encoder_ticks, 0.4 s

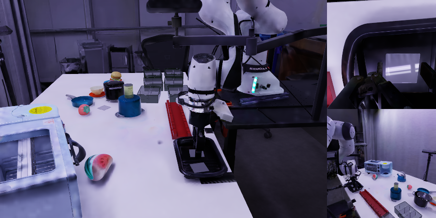R joints 39 41 12 -119 -26 158 75, 340 455 11, 1 0 -100, 4 100 0, 61. Camera 500 1313 534, -4 -92 -38, -100 5 0
2487,2511,2186,698,1752,3846,2899,61

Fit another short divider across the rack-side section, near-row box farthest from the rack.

2487,2513,2185,702,1752,3846,2899,59
